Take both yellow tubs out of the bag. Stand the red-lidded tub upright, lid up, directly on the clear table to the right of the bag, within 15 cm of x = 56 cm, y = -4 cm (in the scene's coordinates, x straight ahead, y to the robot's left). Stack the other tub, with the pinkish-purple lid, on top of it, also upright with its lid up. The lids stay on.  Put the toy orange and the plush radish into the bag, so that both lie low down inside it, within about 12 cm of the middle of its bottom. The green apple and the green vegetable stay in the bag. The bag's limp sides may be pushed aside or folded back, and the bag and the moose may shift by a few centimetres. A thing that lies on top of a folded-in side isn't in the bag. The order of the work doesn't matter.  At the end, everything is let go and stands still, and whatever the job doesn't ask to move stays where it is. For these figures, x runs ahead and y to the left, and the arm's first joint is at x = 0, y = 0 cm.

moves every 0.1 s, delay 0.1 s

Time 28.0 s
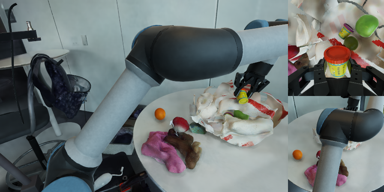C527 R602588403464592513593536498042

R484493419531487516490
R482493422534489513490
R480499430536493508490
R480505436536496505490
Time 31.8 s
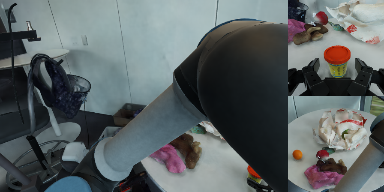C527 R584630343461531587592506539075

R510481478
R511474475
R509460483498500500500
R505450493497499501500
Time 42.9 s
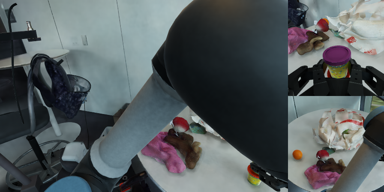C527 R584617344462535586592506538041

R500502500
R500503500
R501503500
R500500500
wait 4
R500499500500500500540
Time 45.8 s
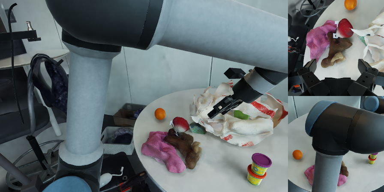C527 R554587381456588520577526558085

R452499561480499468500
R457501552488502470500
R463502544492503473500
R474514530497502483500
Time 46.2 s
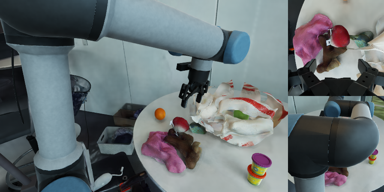C527 R539588400491600502584506554085

R482525523498501490500
R491527513
R495522508
R498512503
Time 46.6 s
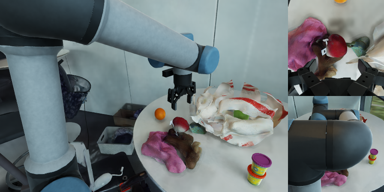C527 R534595407500600500585500553085

R498507501
R498502501
R498502501
R499502501
R499502500
hold
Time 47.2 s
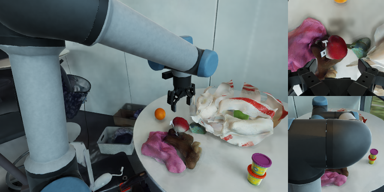C527 R534597407500600500585500553085

hold
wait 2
R499509501
R498518501
R497534502
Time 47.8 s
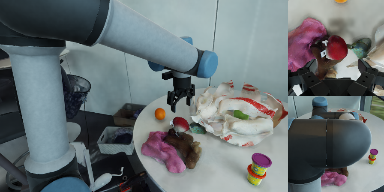C527 R534600407500600500585500553085

R497544503
R497544503500501500500
R498537502
R499530500
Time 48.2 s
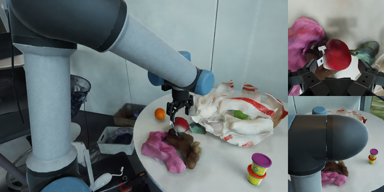C527 R533614408500600500585500552085

R499529500
R499524499
R499521500
R500512499
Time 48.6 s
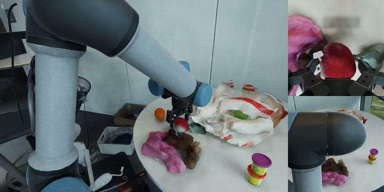C527 R533623408500600500585500552085

R500507500
R500501499500500501460
R500500499500500501460
R500499499500500500460
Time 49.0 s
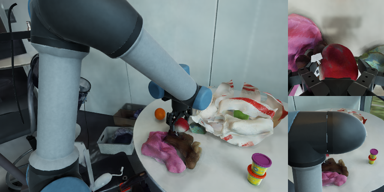C527 R533624408500600500585500552069

R501499500500500500460
R501499500500500500460
R501499500500500500460
R500499500500500500460
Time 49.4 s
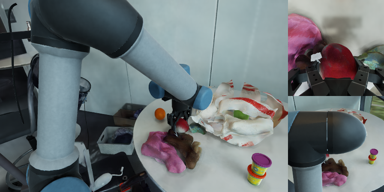C527 R533624408500600500585500552064

hold
R498495498500495500490
R497490497501490500490
R493481494501480500490
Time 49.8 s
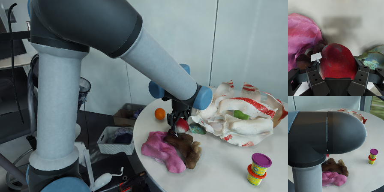C527 R532623408500600500582500557064

R490475492500474500490
R490465492500475500490
R491459493500480500490
R496444497500489500490
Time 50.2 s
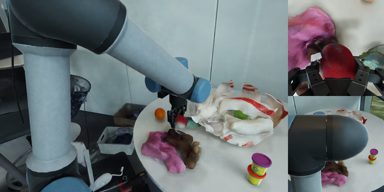C527 R529613405499600500563501578064

R499433499500495499490
R509430505501501499490
R516436508
R534453517500504500490
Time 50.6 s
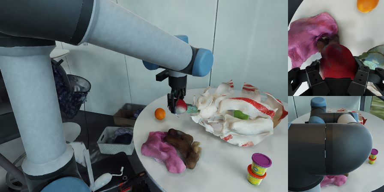C527 R531590406499600500560500580064

R546466523500506499490
R560485530500509500490
R564494532500509500490
R568501534500509500490
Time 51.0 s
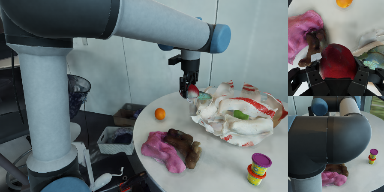C527 R550582416500600500567500574064

R568501534500509500490
R569501533500509500490
R569501533500509500490
R563503531500508500490
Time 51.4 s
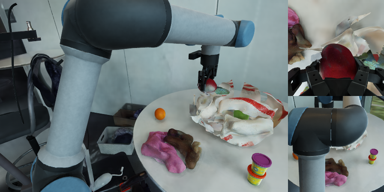C527 R574581428500600500575500567064

R558506528500508500490
R541518520500506500490
R527530513500504500490
R506547503
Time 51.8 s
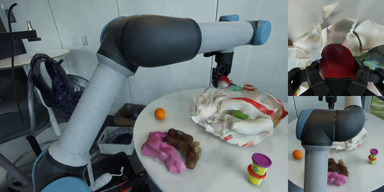C527 R590586436501600501579499561064

R496557498
R485560492
R482552491
R480543490
